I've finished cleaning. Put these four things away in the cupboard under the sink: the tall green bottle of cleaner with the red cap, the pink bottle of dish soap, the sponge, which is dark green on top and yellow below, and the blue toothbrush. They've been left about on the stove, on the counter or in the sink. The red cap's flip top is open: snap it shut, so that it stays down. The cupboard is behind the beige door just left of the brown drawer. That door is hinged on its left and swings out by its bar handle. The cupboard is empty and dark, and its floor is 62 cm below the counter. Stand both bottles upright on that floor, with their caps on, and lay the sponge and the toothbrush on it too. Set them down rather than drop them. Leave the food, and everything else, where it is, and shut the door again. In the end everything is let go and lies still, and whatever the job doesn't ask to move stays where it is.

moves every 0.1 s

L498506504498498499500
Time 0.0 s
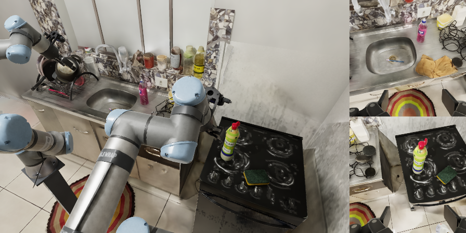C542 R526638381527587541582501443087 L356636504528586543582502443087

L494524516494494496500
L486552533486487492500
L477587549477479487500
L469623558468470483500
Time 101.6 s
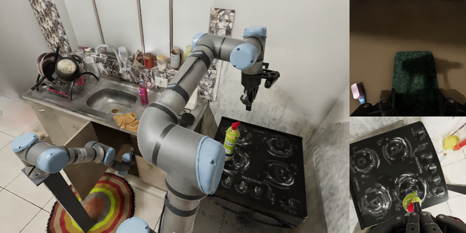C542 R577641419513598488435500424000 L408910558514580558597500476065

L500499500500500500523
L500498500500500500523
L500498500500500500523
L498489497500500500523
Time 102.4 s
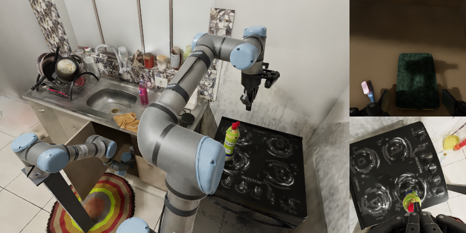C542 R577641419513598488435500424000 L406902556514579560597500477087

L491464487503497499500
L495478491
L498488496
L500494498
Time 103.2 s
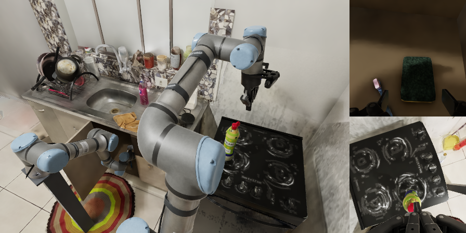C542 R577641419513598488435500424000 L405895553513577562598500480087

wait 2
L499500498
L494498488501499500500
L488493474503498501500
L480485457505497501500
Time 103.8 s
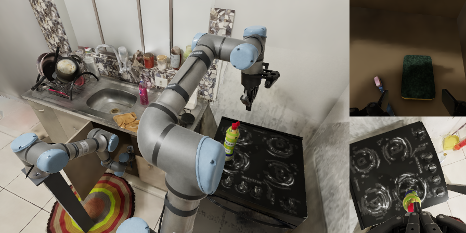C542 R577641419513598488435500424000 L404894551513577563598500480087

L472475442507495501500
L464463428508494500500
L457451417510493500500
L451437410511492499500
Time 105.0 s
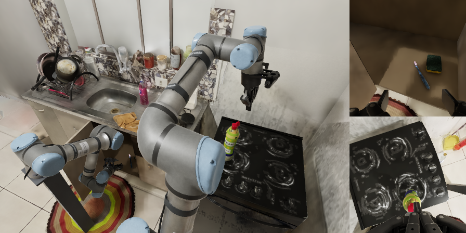C542 R577641419513598488435500424000 L375853501503561579600501496087

L481460476504497499500
L489476486
L494487493
L497493496
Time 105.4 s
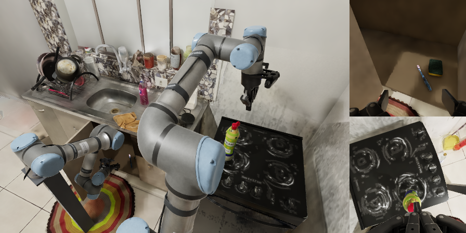C542 R577641419513598488435500424000 L371846497501559581600500498087

L499497498
L499498499
hold
hold
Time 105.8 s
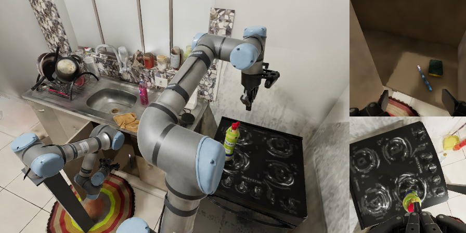C542 R577641419513598488435500424000 L371845496501558581600500498087

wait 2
L509494497500504500500
L518486494500506500500
L535472487500512500500
L550459480500517500500
L560450475501520500500
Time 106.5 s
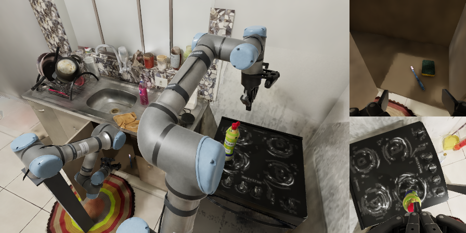C542 R577641419513598488435500424000 L378839494508559581600500490087

L567444472501523500500
L552455477501518500500
L554454476501518500500
L556452475501519500500
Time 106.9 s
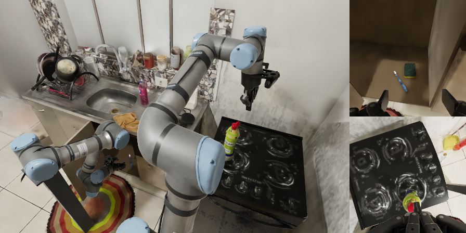C542 R577641419513598488435500424000 L392827488521558579597500474087

L562447473501520500500
L567443471501522500500
L552455477500517500500
L553454476500518500500
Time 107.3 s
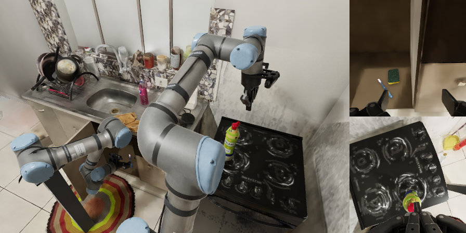C542 R577641419513598488435500424000 L406815482534557575591500458087

L555453475500518499500
L561448473501520499500
L567443471501521499500
L552455477501516500500
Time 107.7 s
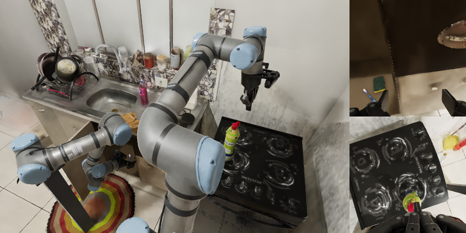C542 R577641419513598488435500424000 L420803476546557569583500445087

L553454476501516500500
L555452475501517500500
L561448473501518499500
L566443470501520499500
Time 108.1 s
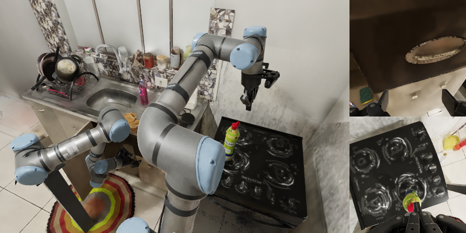C542 R577641419513598488435500424000 L434791471555556562575500434087

L551455476501515499500
L553454476501515499500
L554452475501515499500
L560447473501516499500
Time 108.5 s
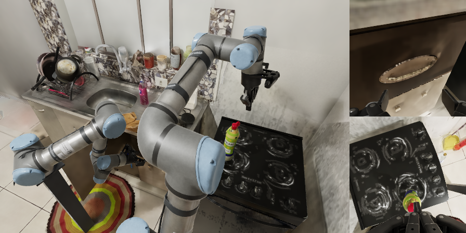C542 R577641419513598488435500424000 L447780465563555555565500424087

L565442471501517499500
L551454477501513499500
L553453476501512499500
L555451476501511498500
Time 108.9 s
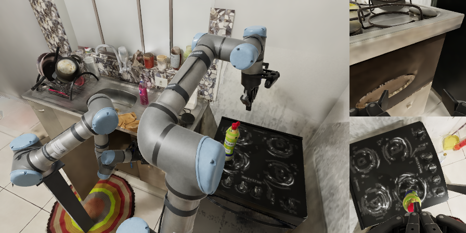C542 R577641419513598488435500424000 L461767459570554547556500417087

L560445474501510498500
L565440472501509497500
L551453478501506498500
L553451477501506498500
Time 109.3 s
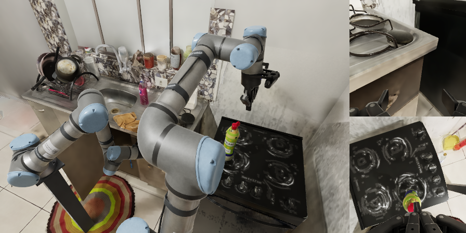C542 R577641419513598488435500424000 L475755453574552542549500413087

L554449478502507497500
L561444476502509497500
L566440475502511496500
L552453480501509497500
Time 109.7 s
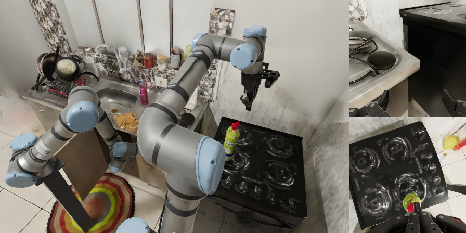C542 R577641419513598488435500424000 L488742448578550538544500410087

L554451480501510497500
L556450479501511497500
L562445478502513496500
L568440476502515496500
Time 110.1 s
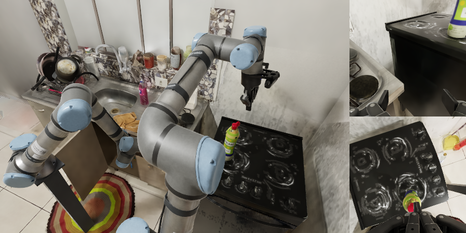C542 R577641419513598488435500424000 L502731443582548531535500406087

L553453481501512496500
L555451481501513496500
L557450480501514496500
L563445479501515496500
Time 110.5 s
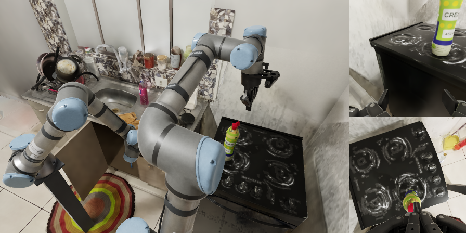C542 R577641419513598488435500424000 L516719439587545522525500403087

L568440477501517496500
L553452482501513497500
L554451481501514496500
L556450481501515496500
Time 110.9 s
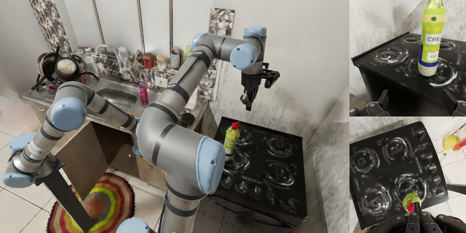C542 R577641419513598488435500424000 L530706434590542511513500401087

L563445479500517495500
L568442477500519495500
L553456482500515497500
L536470488500511498500
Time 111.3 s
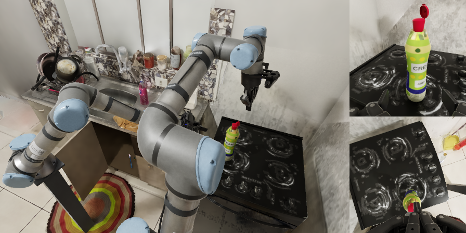C542 R577641419513598488435500424000 L545693429592538499499500400087

L521483494500506499500
L510493497
L505498499
L503500500
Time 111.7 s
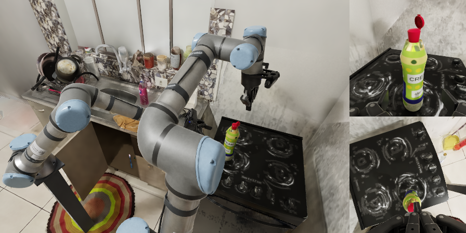C542 R577641419513598488435500424000 L548690428593537495495500400087

hold
hold
hold
hold
